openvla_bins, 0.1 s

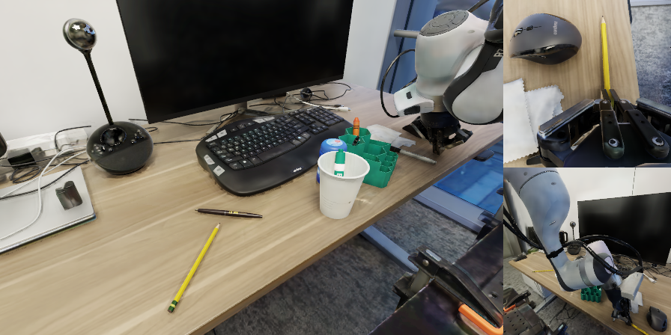R 483 -48 694, 45 59 67, 51 44 -74, 7. Camera 370, -4 -84 -54

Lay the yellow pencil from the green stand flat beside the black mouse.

128 128 128 128 128 128 1
